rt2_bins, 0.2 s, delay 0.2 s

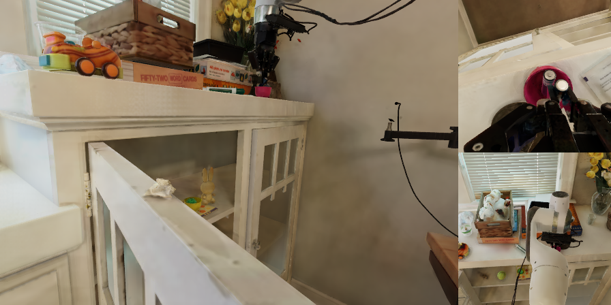R 643 -327 59, 0 0 -100, 46 89 0, 13. Camera 383 491 -33, 40 -89 -19, -91 -42 5

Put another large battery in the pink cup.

0 128 128 128 128 128 128 255
